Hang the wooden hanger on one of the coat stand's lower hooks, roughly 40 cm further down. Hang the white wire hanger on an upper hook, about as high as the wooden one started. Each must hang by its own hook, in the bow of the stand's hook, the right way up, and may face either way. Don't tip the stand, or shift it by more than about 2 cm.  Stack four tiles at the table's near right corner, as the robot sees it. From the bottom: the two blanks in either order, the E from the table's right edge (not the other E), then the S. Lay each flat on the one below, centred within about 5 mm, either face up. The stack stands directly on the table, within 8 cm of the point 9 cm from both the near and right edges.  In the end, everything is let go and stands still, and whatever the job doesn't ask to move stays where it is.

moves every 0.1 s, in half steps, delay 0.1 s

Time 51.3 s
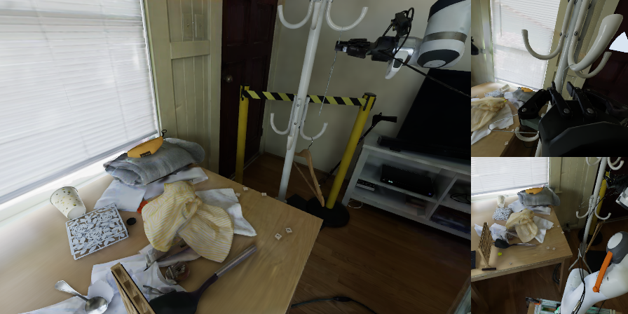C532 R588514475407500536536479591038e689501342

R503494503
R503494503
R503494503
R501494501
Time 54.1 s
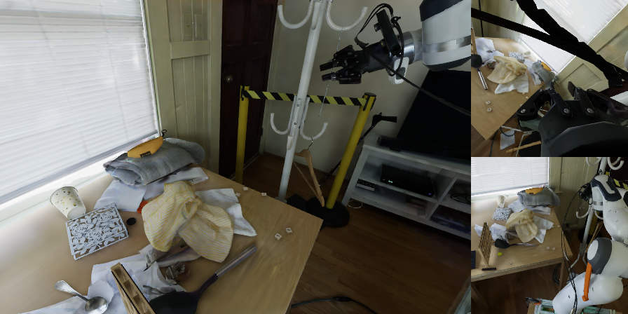C532 R565532435412540524499446584041e681491320

R464548454514496475500
R464552457516496474500
R456558453517494469500
R468546466514496478500
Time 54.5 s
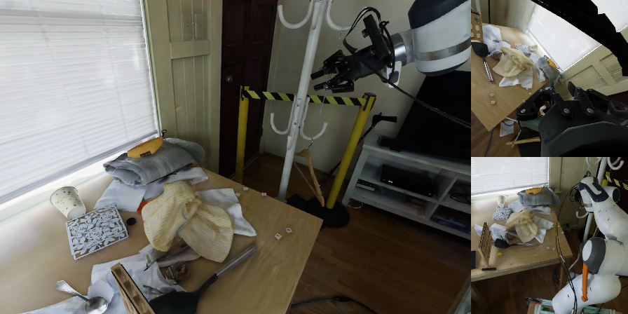C532 R557538427416549522487442580041e677489319

R466552469514494475500
R466558472516492474500
R461564468517492472500
R454574470518488471500
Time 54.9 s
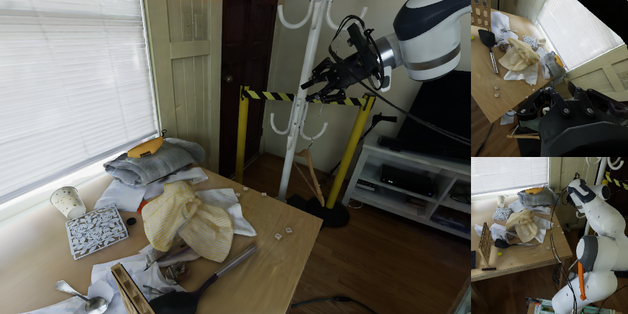C532 R550545421421558521475440576041e671488318

R453580474518486468500
R457582482518486468500
R457582494518486471500
R455582502518484471500
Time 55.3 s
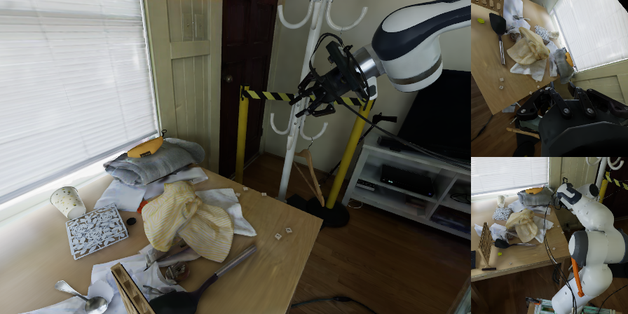C532 R543557415430569518459440569041e663487318

R455580508517482472500
R455584514517480472500
R456586517517476472500
R457590518515472471500
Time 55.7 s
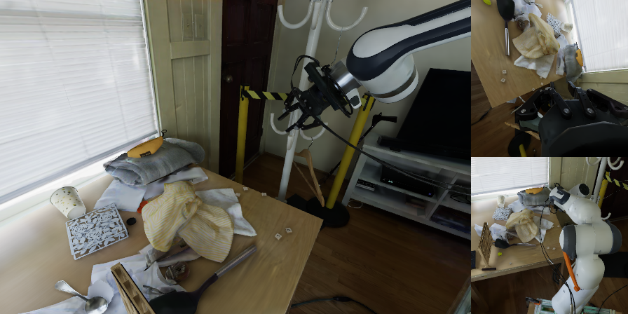C532 R537569415439577517446443562041e651488320

R467564516513478479500
R467566522512476481500
R470570524510474480500
R467578527509472478500
